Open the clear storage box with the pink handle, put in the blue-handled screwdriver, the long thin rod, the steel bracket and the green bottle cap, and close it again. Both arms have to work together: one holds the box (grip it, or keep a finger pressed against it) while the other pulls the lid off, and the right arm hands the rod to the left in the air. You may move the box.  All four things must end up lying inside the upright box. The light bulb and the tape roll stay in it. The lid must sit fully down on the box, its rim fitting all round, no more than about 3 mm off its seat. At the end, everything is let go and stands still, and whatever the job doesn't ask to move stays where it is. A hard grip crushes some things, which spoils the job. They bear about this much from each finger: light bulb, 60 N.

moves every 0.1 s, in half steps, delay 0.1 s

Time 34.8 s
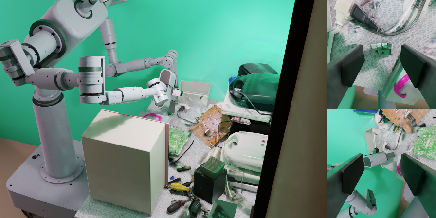C536 R510755634527564572478576440060e442672511 L511813682501600500496500400059e432765703

L498536501
L496526501
L498516501
L498510501
L500504500
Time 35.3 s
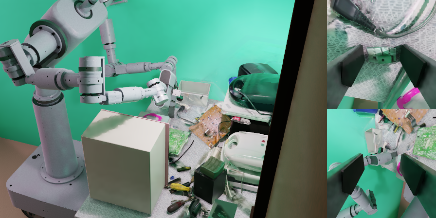C536 R510755634527564572478576440060e442672511 L511820682501600500495500400059e430766705

hold
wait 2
L500500500500500500495
L500498500500500500495
L500498500498500501489
L500500500500500500489
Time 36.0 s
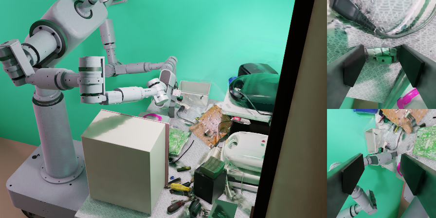C536 R510755634527564572478576440060e442672511 L511820682501600499495499400053e430766705

L500500500500500500489
L500500500500502500489
L500500500500500500489
L500500500500500500495
L500488500500500500495
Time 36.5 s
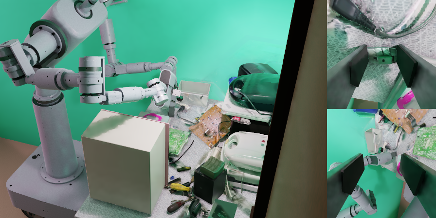C536 R510755634527564572478576440060e442672511 L511820682500600499495499400046e431766704

L500474500500500500495
L502448499500500500505
L504428499
L506406498
L504388499
